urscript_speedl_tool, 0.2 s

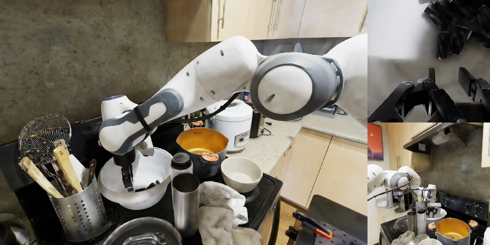R -216 503 518, 1 100 0, 29 0 -96, 34. Camera 542, -1 42 91, 100 2 0

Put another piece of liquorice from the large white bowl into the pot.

speedl(in_tool([-0.007, -0.013, 0.064, 0.01, 0.01, 0.10]), a=5)
rq_move(146)
